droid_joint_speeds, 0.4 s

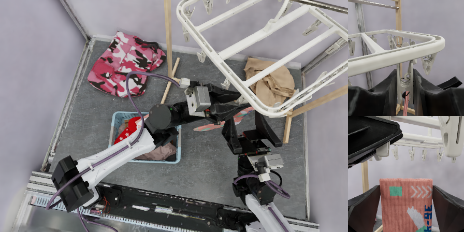R joints 24 73 26 87 5 -6, 335 -168 362, 73 24 64, 30 -95 1, 74. L joints -45 107 88 51 24 -14, 339 -144 442, 26 -83 49, -95 -30 0, 18. Camera 149 0 858, 28 5 -96, 17 -99 0

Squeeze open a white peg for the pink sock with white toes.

[0.06, -0.15, 0.15, -0.30, 0.05, -0.04, 0.26, 0.00, 0.00, 0.00, 0.00, -0.02, -0.01, 0.95]
